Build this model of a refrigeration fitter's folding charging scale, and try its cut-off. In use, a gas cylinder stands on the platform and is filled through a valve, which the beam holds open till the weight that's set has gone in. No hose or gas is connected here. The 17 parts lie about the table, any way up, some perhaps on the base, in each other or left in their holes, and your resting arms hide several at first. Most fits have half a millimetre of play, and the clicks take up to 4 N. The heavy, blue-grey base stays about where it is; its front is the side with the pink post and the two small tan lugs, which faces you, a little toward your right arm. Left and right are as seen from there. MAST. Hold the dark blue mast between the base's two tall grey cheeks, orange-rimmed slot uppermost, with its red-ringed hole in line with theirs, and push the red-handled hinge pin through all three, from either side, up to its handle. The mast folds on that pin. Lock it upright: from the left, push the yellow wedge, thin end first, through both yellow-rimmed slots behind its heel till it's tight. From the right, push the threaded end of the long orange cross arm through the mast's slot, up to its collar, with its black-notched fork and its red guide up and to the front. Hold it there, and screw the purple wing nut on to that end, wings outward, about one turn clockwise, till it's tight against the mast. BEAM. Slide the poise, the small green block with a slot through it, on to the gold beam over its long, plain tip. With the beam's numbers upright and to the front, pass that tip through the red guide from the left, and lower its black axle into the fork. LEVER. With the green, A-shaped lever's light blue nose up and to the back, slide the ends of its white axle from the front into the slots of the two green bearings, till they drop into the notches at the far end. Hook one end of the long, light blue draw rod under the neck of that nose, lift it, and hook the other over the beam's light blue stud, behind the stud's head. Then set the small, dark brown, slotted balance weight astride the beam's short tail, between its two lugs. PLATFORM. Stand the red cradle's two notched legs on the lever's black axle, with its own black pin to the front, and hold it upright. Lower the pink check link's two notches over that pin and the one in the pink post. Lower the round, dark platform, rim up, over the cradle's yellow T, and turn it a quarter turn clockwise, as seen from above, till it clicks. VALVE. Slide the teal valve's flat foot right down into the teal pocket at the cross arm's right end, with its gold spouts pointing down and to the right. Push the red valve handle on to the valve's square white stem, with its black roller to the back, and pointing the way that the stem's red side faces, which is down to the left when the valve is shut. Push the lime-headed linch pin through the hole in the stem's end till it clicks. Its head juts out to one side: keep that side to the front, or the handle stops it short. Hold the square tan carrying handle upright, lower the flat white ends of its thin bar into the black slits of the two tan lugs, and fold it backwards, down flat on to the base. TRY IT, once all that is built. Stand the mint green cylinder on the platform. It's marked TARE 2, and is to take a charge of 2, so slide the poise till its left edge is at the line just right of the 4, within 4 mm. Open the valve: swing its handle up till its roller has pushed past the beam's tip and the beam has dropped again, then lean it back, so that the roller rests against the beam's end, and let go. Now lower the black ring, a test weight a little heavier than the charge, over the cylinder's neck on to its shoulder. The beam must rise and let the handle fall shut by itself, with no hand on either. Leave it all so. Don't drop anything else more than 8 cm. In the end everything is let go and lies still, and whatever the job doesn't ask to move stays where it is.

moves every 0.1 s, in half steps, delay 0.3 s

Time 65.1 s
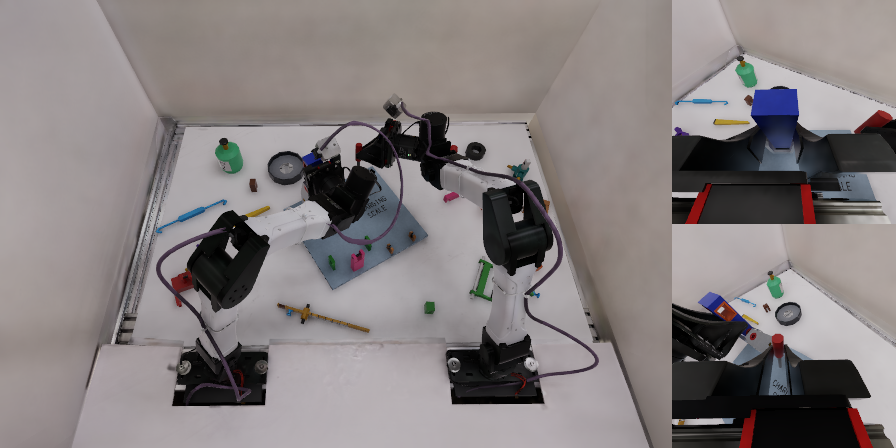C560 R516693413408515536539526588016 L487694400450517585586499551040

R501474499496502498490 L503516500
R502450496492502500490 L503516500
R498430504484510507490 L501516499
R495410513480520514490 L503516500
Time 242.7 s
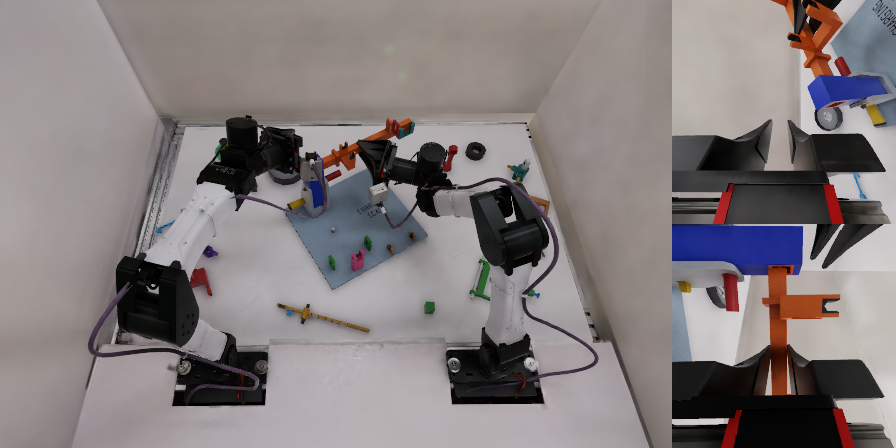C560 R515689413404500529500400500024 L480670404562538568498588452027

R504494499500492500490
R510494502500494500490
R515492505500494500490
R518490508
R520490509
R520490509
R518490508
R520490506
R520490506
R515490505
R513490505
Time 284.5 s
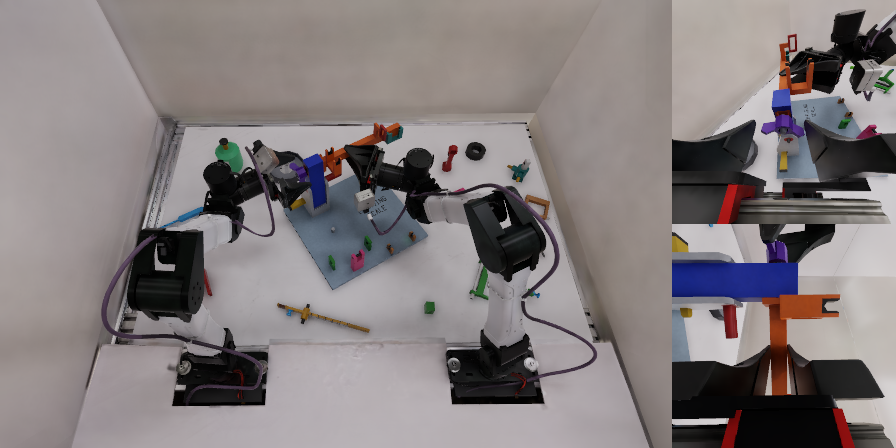C560 R507687408404501529499400500024 L483686394586498551551502414081

R485498484500490500490 L499494487352504416500
R485500484500490500490 L497484491396504439500
R485498484500490500490 L496478493439504461500
R485498484500490500490 L496474496475504479500
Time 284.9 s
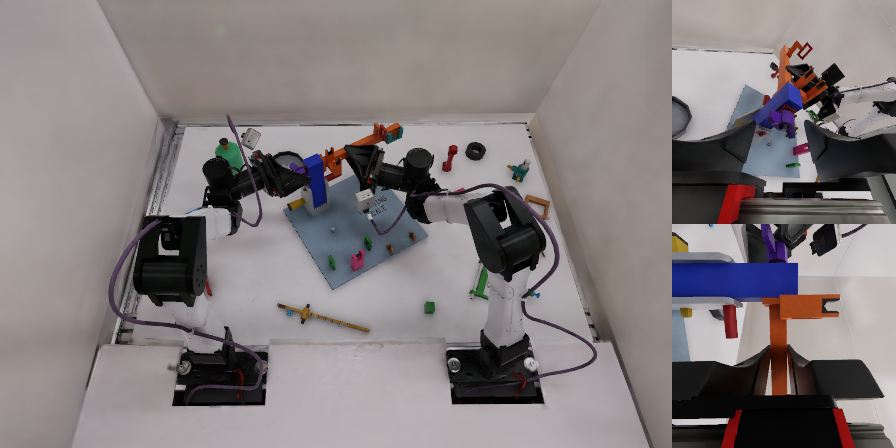C560 R507687408404501529499400500024 L483690393586502550532420449081

R485498484500490500490 L494478497493502490500
R485498484500490500490 L493484498
R485498484500490500490 L493488498
R485498484500490500490 L494490500
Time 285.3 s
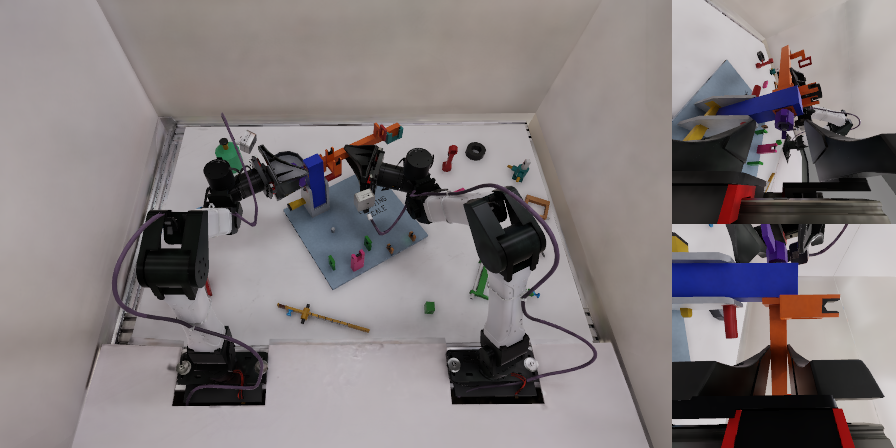C560 R507687408404501529499400500024 L483689393587502550518405473081

R485500484500490500490 L496492498
R485500484500490500490 L499494499
R485500484500490500490
R485498484500490500490
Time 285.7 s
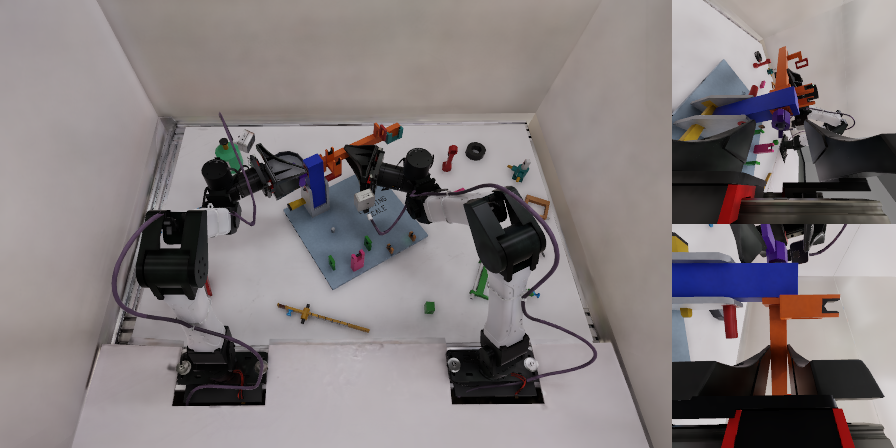C560 R507687408404501529499400500024 L483688393587501550516405474081

R485498484500490500490 L500498500501500501460
R485498484500490500490 L500498500501500501460
R485498484500490500490 L500498500501500501460
R485498484500490500490 L500498500501500501460
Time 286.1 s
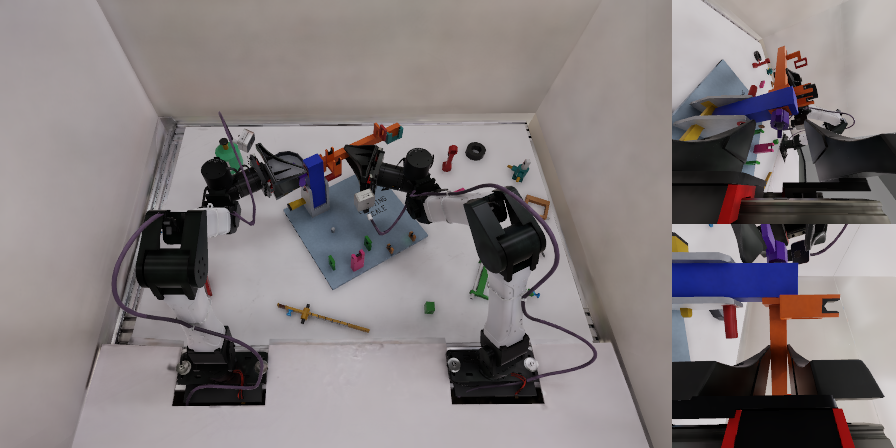C560 R507687408404501529499400500024 L482688393587501549516405473070

R485498484500490500490 L500498500501500501461
R485498484500490500490 L500498500501500501475
R485500484500490500490 L500500500500500500475
R485498484500490500490 L500500500500500500475
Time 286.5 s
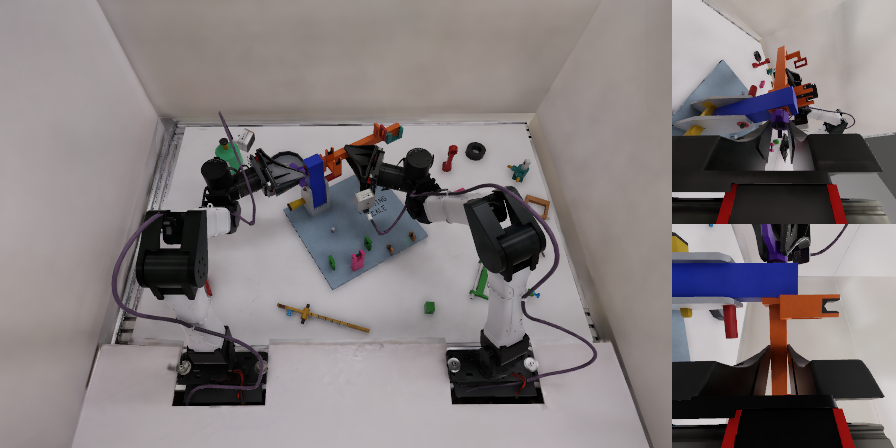C560 R507687408404501529499400500024 L482688393587501549516405473025

R485500484500490500490
R485498484500490500490
R485500484500490500490
R485498484500490500490
R485498484500490500490
R485498484500490500490
R485498484500490500490
R485498484500490500490
R485498484500490500490 L500498500
R485500484500490500490 L503498500
R485498484500490500490 L506498503524500513490
R485498484500490500490 L508498503547500527490
R485500484500490500490 L510498505568500540490
R485498484500490500490 L511498506579498546490
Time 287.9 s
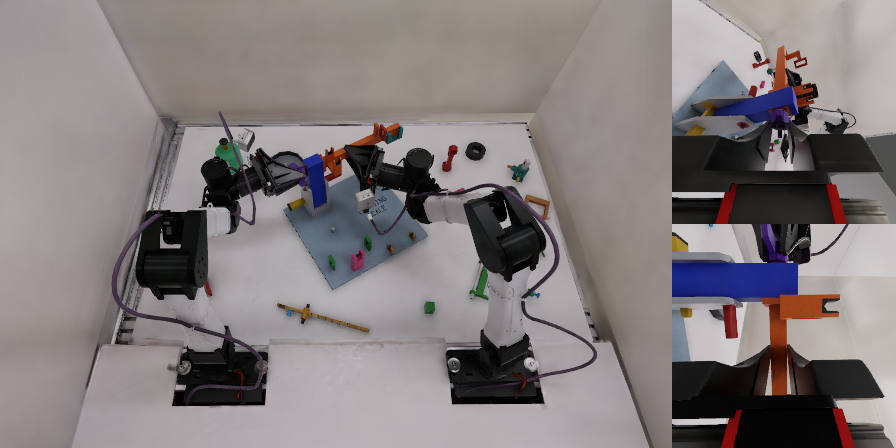C560 R507687408404501529499400500024 L482688393587501549516405472026

R485498484500490500490 L514498509588498549490
R485498484500490500490 L515498510591498549490
R485500484500490500490 L514498509592498551490
R485500484500490500490 L513498507595498551490
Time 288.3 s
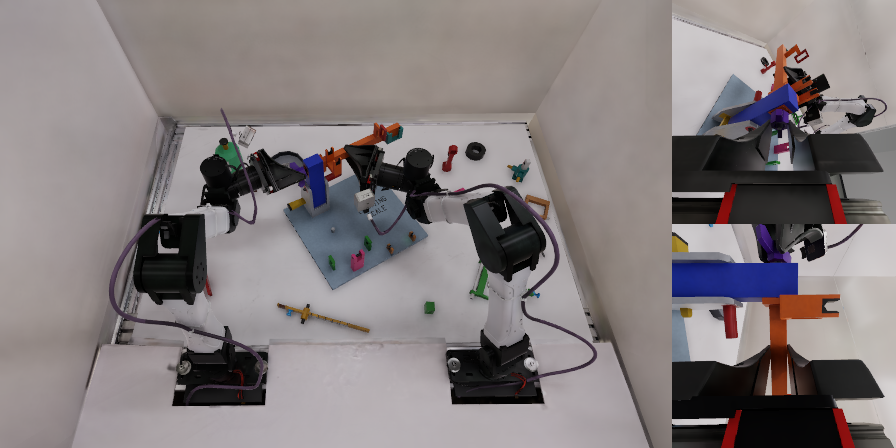C560 R507687408404501529499400500024 L483688393587501549530421447026

R485500484500490500490 L510498507595496551490
R485500484500490500490 L508498506598496551490
R485498484500490500490 L507496504598496551490
R485500484500490500490 L507496504598496551490
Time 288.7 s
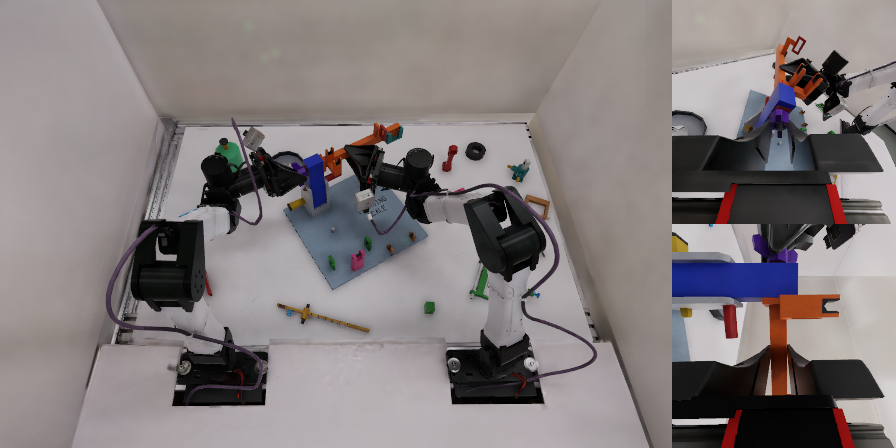C560 R507687408404501529499400500024 L483688393588502547543456421026

R485498484500490500490 L506496503596496550490
R485498484500490500490 L506496503596496550490
R485500484500490500490 L506496503596496550490
R485498484500490500490 L507498502598498551490
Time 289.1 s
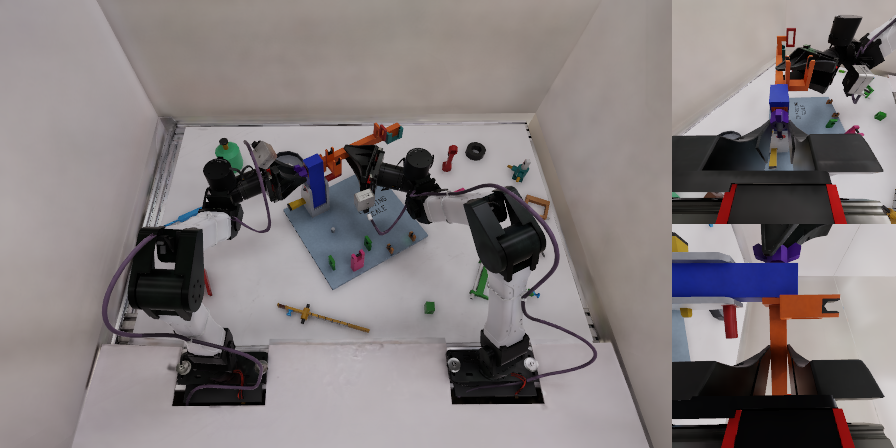C560 R507687408404501529499400500024 L483688393588502548548503412026

R485498484500490500490 L507496502598498551490
R485500484500490500490 L506498500596498552490
R485500484500490500490 L506498500595498551490
R485498484500490500490 L506498500595498551490
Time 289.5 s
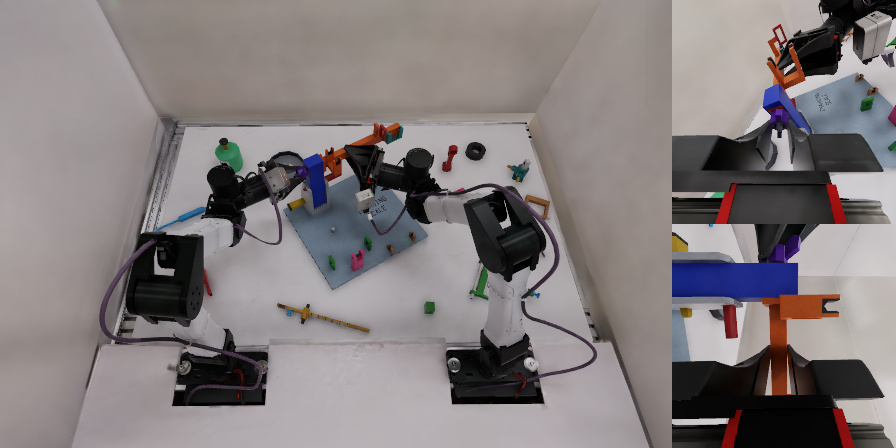C560 R507687408404501529499400500024 L483688393587502548541549423026

R485498484500490500490 L506498500596498550490
R485500484500490500490 L508498500596498550490
R485500484500490500490 L511498503598498551490
R485498484500490500490 L511498503598498551490
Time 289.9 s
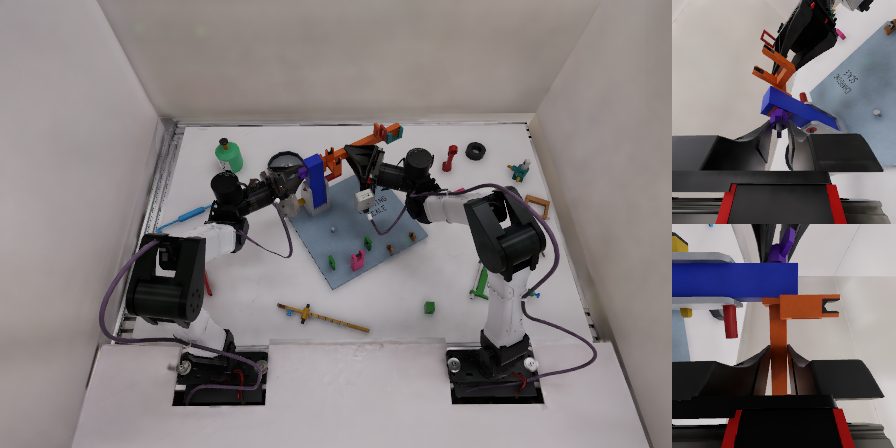C560 R507687408404501529499400500024 L483688393587502548522587456026

R485498484500490500490 L510498502600498551490
R485498484500490500490 L508498500600498551490
R485498484500490500490 L508498500577498538490
R485498484500490500490 L507500499550498524490
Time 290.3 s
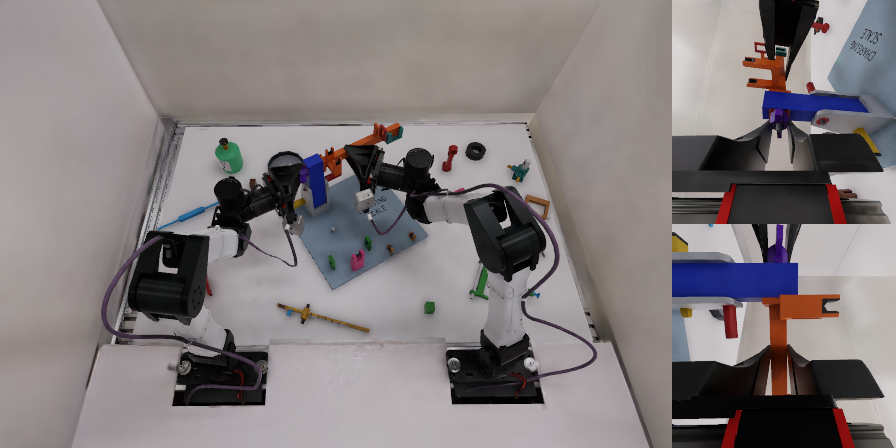C560 R507687408404501529499400500024 L483688394587502549500600495026

R485498484500490500490 L500500500500500500490
R485500484500490500490 L500500500500500500490
R485498484500490500490
R485498484500490500490
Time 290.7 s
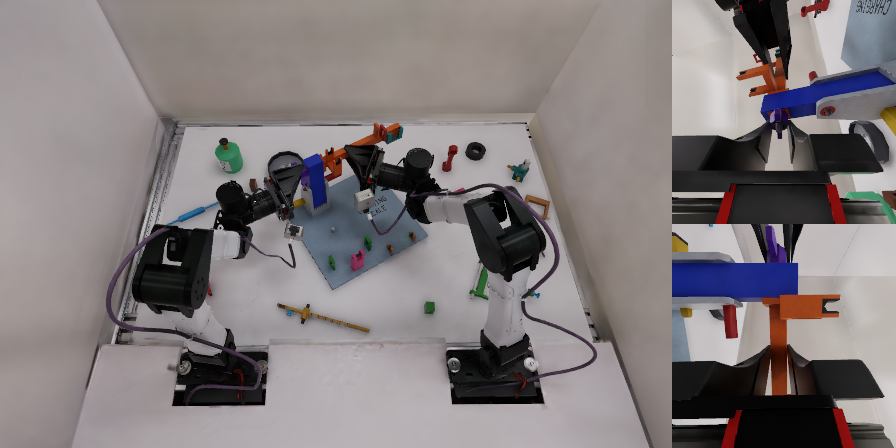C560 R507687408404501529499400500024 L483688394588501548488597519026

R495500494500496500490 L503500500499500499514
R503502506499502499490 L503500500499500499512
R500500503500500500514 L496500493499502499511
R497500500500498500512 L492500486
R506498495500498500511 L482500478499504499500
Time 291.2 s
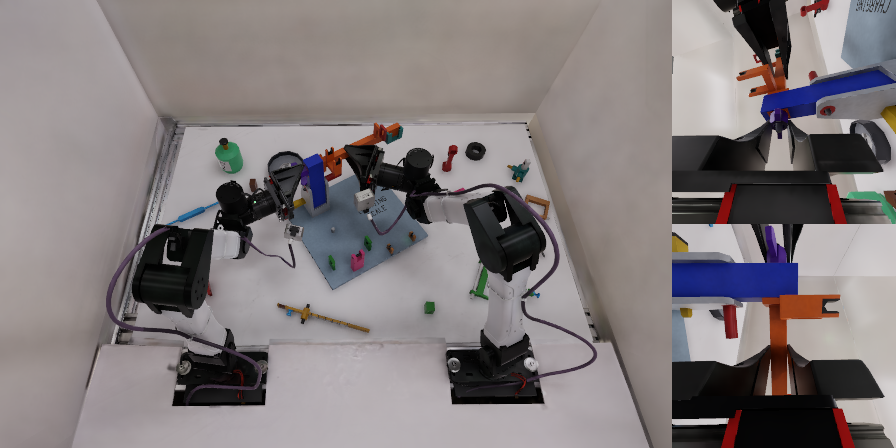C560 R507687408404501529499400500024 L483688394588502548488597519036

R525498501500500500500 L475504474497506500500
R552504514499506499500 L461510471496502498500
R558506514499508499500 L456510470
R562506519499508499500 L458512470497500500500
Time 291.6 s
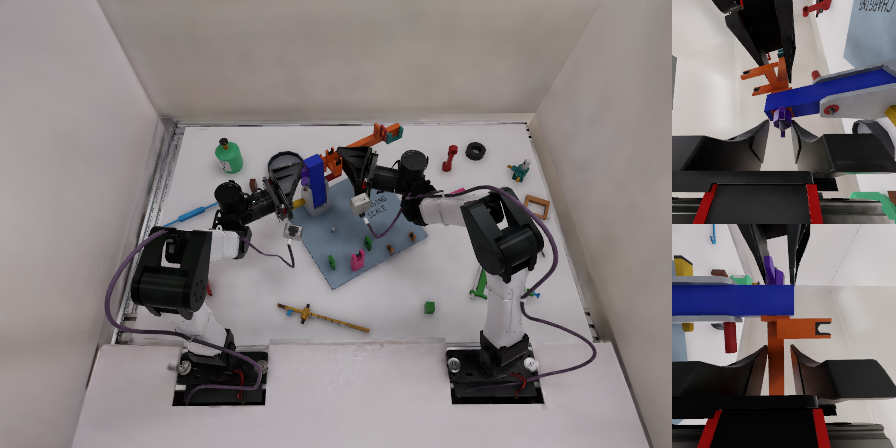C560 R503686403403499523500400498035 L482687393588501548488597520037

R556506524499510499500 L474516475
R560506529499512499500 L489522480494502500500
R563508529499514499500 L501524483492504500500
R567508530499516499500 L502524484492502500500
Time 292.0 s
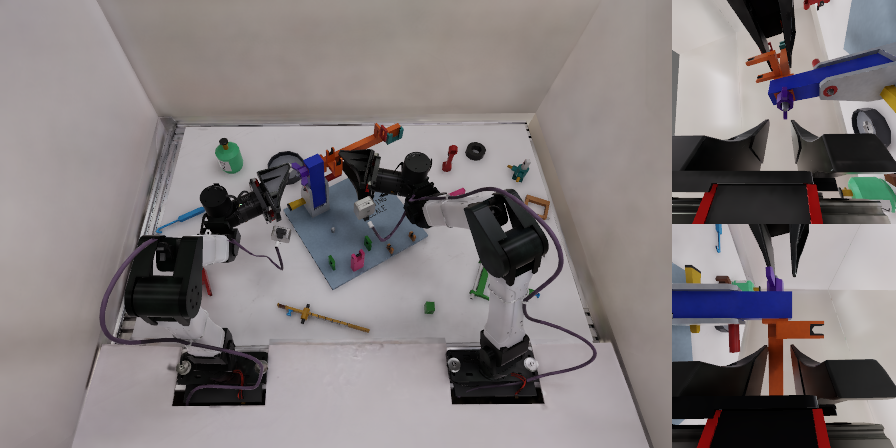C560 R505686401402500521500400499036 L475685391587500550488597522037

R564516530496516498500 L500522486493502498500
R561526530493516496500 L500524486492502500500
R561532530490516495500 L502522490494502500500
R559532530490516495500 L500514494
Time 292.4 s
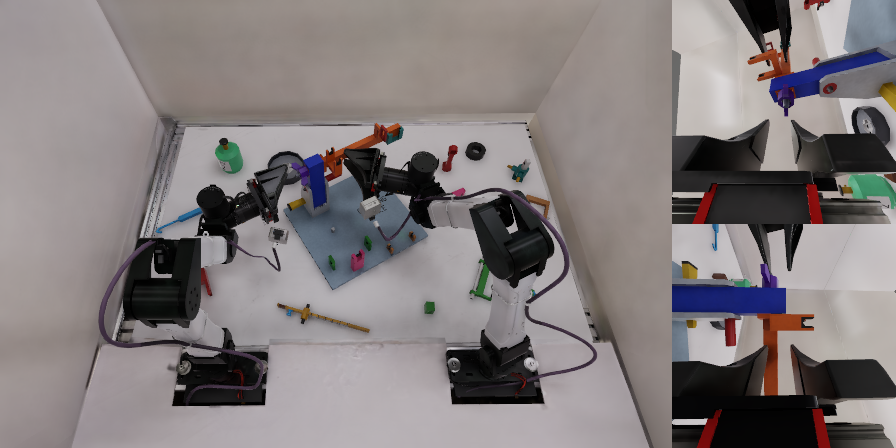C560 R507683401402498521501400496036 L475685390587500549488597522037

R554528531492514497500 L499508499
R547528533492514497500 L499506501
R544528532492514497500 L499504501
R543530534490514495500 L500504503
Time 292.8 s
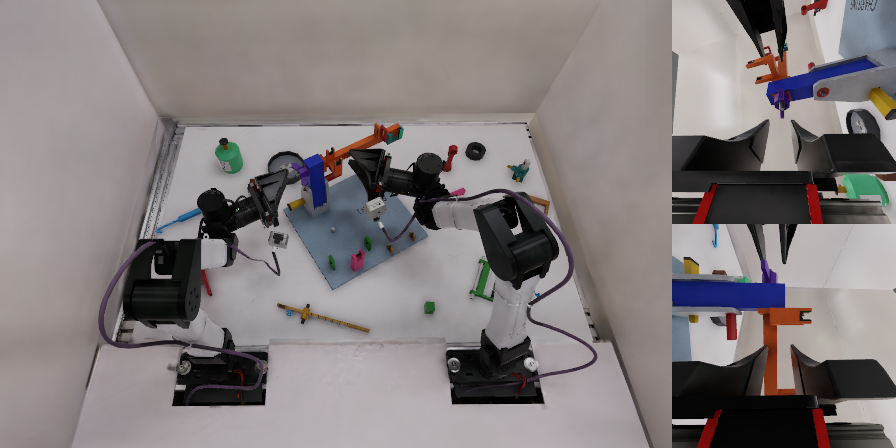C560 R510684400403498522501400496035 L475687388588501548488597520037

R543532534489514497500 L500504503
R539530529490512495500 L500506503
R523528519490508495500 L500506503
R507524507492504497500
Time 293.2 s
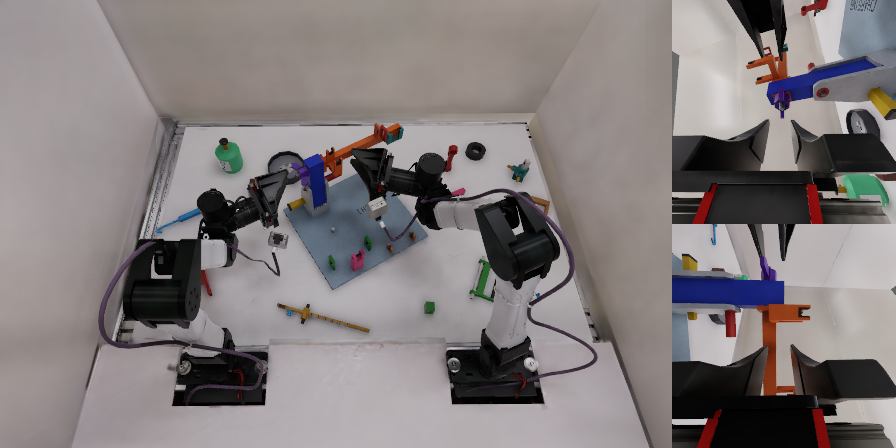C560 R512683401403498523501400495035 L475687388588501548488597520037

R497518503493502498500
R497514503
R497510503
R498510504
